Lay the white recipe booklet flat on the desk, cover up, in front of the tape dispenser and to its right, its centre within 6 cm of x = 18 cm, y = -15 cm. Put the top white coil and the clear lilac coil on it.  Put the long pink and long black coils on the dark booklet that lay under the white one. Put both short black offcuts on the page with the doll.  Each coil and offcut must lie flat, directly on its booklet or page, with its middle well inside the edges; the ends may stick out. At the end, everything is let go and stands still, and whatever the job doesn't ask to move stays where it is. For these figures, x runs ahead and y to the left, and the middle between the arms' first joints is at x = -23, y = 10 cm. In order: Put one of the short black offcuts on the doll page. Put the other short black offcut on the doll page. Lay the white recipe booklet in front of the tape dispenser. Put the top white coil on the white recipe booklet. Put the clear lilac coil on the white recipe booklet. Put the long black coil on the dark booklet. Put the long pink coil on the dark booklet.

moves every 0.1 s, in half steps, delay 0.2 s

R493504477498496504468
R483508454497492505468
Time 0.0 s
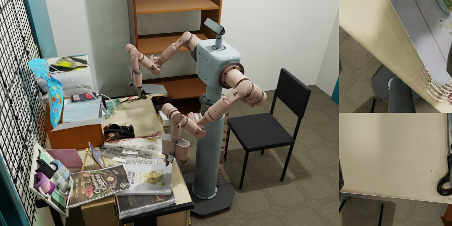C534 R440793748501600500465501594082e475760780 L503794552499600498415500552082e538761588

R471514413495484510487
R463518386492480515500e494490457
R461520372491478516500e496488453
R459520373492476515500
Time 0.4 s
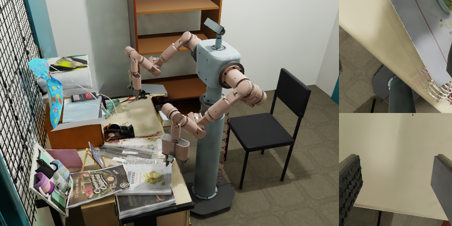C534 R435796732494600496455501589052e475759774 L503794552499600498415500552082e538761588

R459520370492476515500
R459520367491478516500
R462530376491480514500
R466540383494482511500
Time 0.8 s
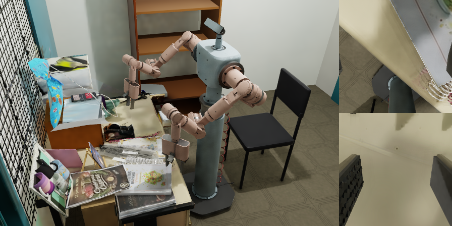C534 R426801706484598488441501581051e475758763 L503794552499600498415500552082e538761588

R476542419497490505500
R487540450
R494522478
R497506494
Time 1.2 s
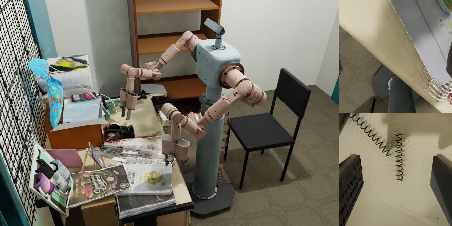C534 R421809688482597483435501576051e477757753 L503794552499600498415500552082e538761588

hold
hold
hold
R497500494500492503471
R498502491500482506471
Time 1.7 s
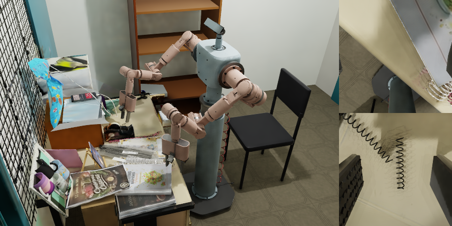C534 R421810688482597483435501576051e477757752 L503794552499600498415500552082e538761588

R498502486500470508488
R498502480499460511500
R497504476499456511500
R497504476499454511500
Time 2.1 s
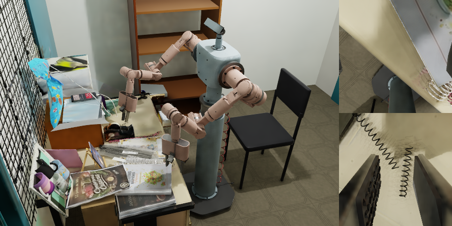C534 R421810684480596479420496559023e477757754 L503794552499600498415500552082e538761588

R497502476499454511500
R497502479499456511500
R497514484500466508500
R498526489501478507500
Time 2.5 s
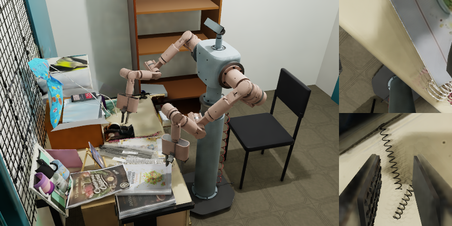C534 R421811679481594471405489528023e476756756 L503794552499600498415500552082e538761588

R499536496500490503500
R500540500
R501524501
R500508500
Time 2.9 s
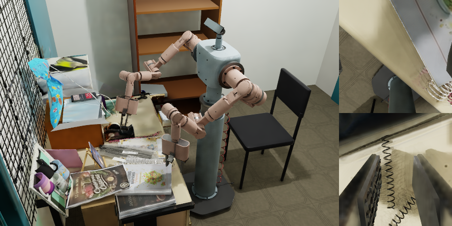C534 R420816677480593468403486518023e476757758 L503794552499600498415500552082e538761588

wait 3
R500502500
R500504500
R500504500
R500504500
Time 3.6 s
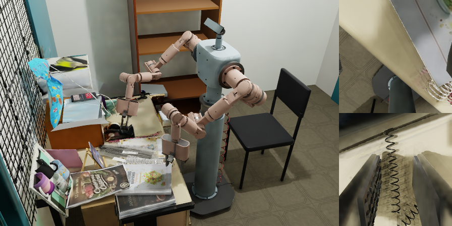C534 R420817677481593468403486519023e477758758 L503794552499600498415500552082e538761588

R500506500
R500506500
R500506500
R501506501
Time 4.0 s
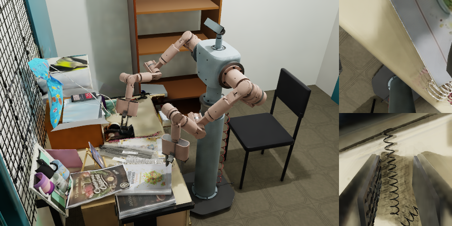C534 R419818677481593468403486519023e477758758 L503794552499600498415500552082e538761588

R501506501
R500506500
R500500500
R500500500
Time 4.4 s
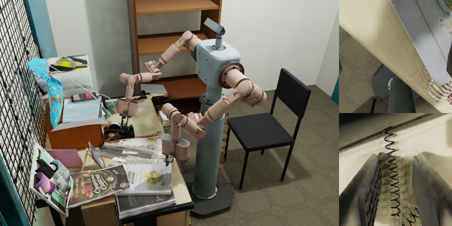C534 R420819677481593468403486518023e477758758 L503794552499600498415500552082e538761588

R501500501
hold
hold
R501498501
R501496501
R500498500500500500483
R500500500500500500483
R500500500500500500495
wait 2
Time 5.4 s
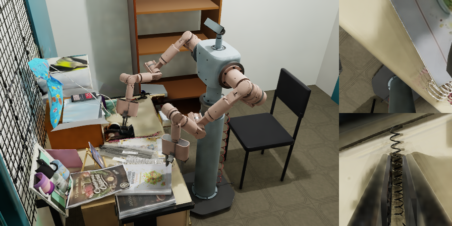C534 R420819677481593468403486518007e477758758 L503794552499600498415500552082e538761588

hold
R504480504
R508462509
R508456509
R507456510
R503474506
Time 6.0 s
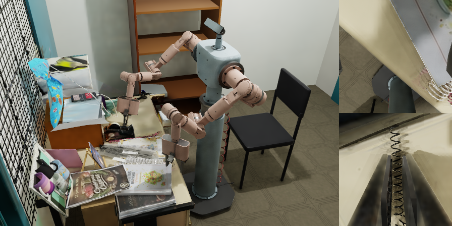C534 R422813679481593469403486518007e476758759 L503794552499600498415500552082e538761588

R499492501
hold
hold
R504478504
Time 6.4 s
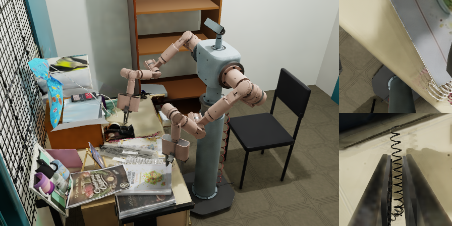C534 R423810680481593469403486518007e475756760 L503794552499600498415500552082e538761588

R504454507
R515420505
R528396504
R564420478
R595454453
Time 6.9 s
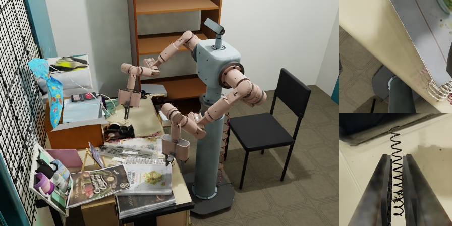C534 R426796681482593469403487518007e473754758 L503794552499600498415500552082e538761588

R608488425500492497500
R600504414500488497500
R585522400499484493500
R571532391499480490500
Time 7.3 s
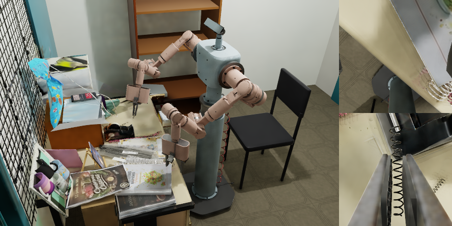C534 R445790668483593468402487515007e476753749 L503794552499600498415500552082e538761588

R563538387499478487500
R560540384498478489500
R554542390499480490500
R554544395501480489500
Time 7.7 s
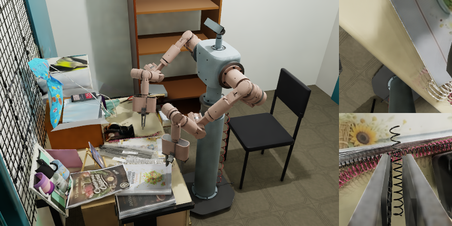C534 R458799646496594466400496501007e483751734 L503794552499600498415500552082e538761588

R535552434499488493500
R516556475
R502544496e495502507
R503534500e491498508
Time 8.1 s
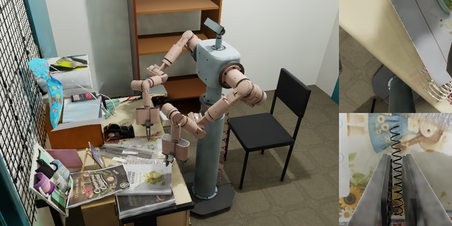C534 R465808631502594465400499492007e487746724 L503794552499600498415500552082e538761588

R499514501500498500518
R499504501500500500518
R499500501500500500507
hold
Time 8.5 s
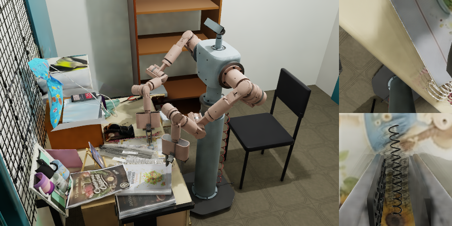C534 R466814631503594466400500491024e487747725 L503794552499600498415500552082e538761588

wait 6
R500478503
R498456504
R482446540500500500526
R467446577500500500526
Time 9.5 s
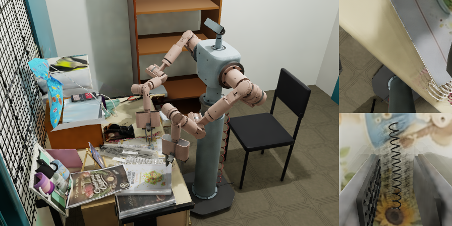C534 R466810632503594466400500490024e485747728 L503794552499600498415500552082e538761588

R456462607501502501509
R451474616
R448480622500504500500e456516601
R445484624501506499500e462510601
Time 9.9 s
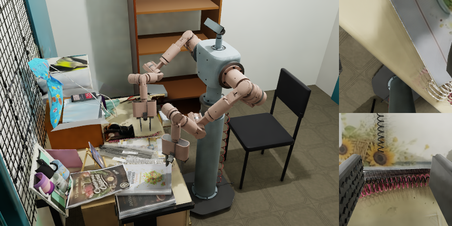C534 R458800651502594466400499491049e478749740 L503794552499600498415500552082e538761588

R436488621503520500500
R432494617504532499500
R437506594504542499500
R442514570504550499500
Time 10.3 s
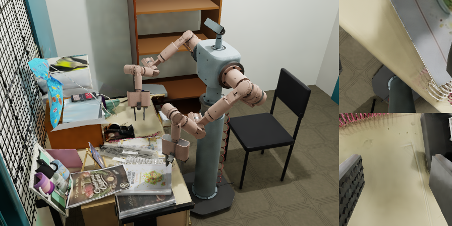C534 R446797675499594467400500504049e472752757 L503794552499600498415500552082e538761588

R447518552506552500500
R452520540507552499500
R456520534506552497500
R456520531504552499500
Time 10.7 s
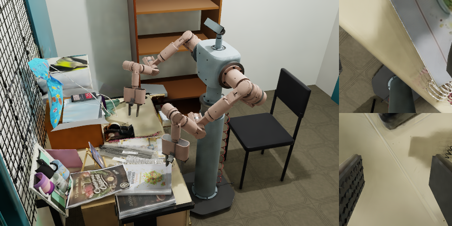C534 R433800688487596474411500546049e472754764 L503794552499600498415500552082e538761588

R448536517504546499500
R441550499504540499500
R454546485501522499500
R470536476501506499500
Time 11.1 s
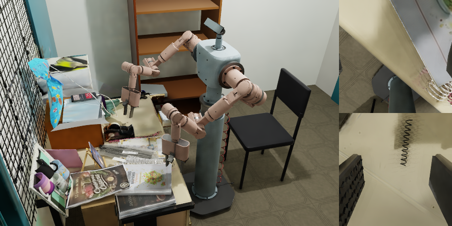C534 R422809691481597482430500572049e473755760 L503794552499600498415500552082e538761588

R485520484
R496502493
hold
hold
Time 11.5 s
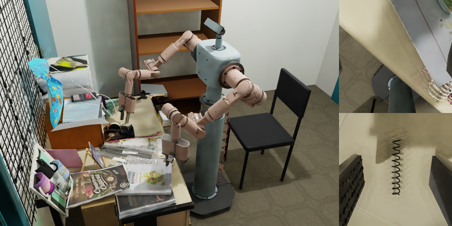C534 R420813688482597483432500573049e474754757 L503794552499600498415500552082e538761588

hold
R505514503499500501476
R511528509499502501476
R511532512500502500490
R507530510
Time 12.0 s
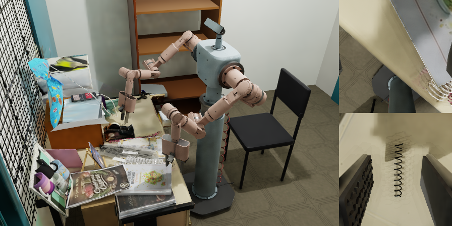C534 R421815688481596481432500573028e475756757 L503794552499600498415500552082e538761588

R504524504
R501522501
R501512501500500500479
R501504501500500500479
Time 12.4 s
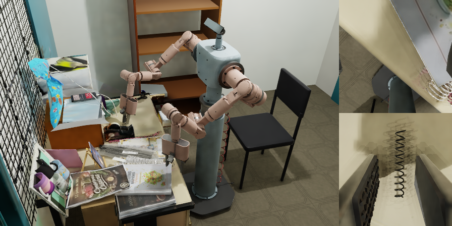C534 R421819689481596482432500573019e477758759 L503794552499600498415500552082e538761588

R500502500500500500494
hold
hold
hold
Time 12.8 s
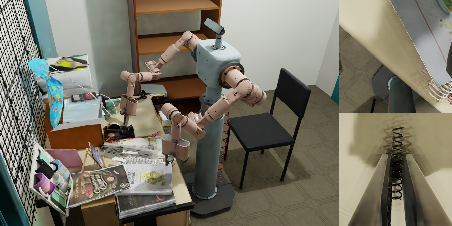C534 R421819689481596482432500574007e477758759 L503794552499600498415500552082e538761588

R500482500
R500464500
R500456500
R499456499
R499474499
R497492500
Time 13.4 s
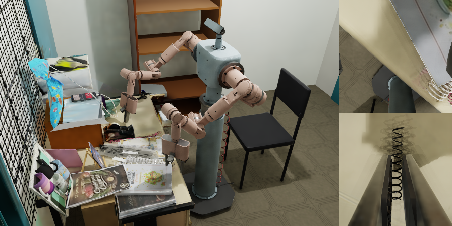C534 R422813690481597483432500573007e476757759 L503794552499600498415500552082e538761588

hold
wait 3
R515484505
R530470513
R559452503
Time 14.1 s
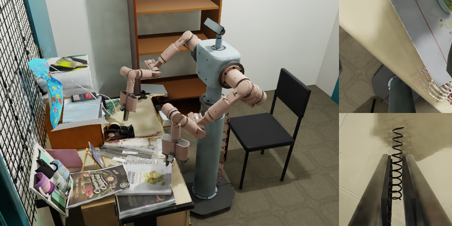C534 R423811690481597482432500573007e475756759 L503794552499600498415500552082e538761588

R581440492
R586452452
R583468415500496500500
R582480394500484500500
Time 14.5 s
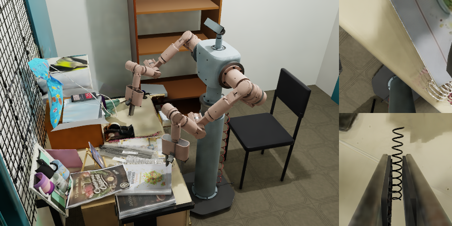C534 R439800685481597483432500574007e477756754 L503794552499600498415500552082e538761588

R578488390500472500500
R571500396499458501500
R564508400497450500500
R559514407499448499500
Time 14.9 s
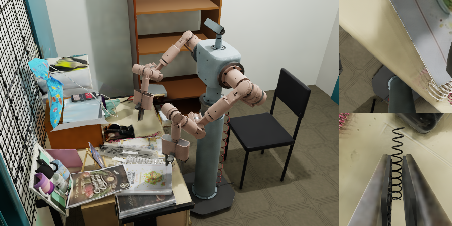C534 R454799664485596478417500556007e481754741 L503794552499600498415500552082e538761588

R556514410500448500500
R558512408499448501500
R558512408497448500500
R556518413499448499500
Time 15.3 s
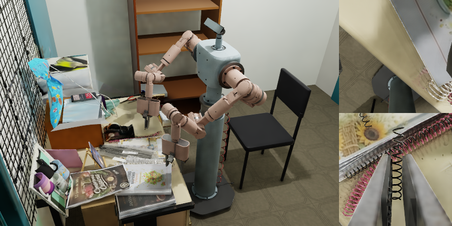C534 R464802648493596474403500525007e484750732 L503794552499600498415500552082e538761588

R556520415499450499500
R534536448500472500500
R514552480500492500500e506498492
R504546496e498504507
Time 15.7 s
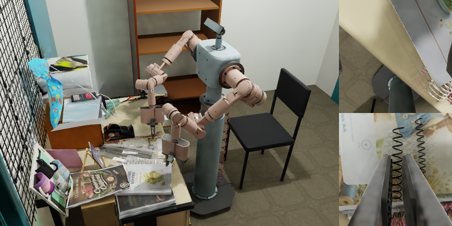C534 R474807631502596472400500491007e487744723 L503794552499600498415500552082e538761588

R500532503
R500516503500500500518
R501504501500500500518
R500502500500500500507
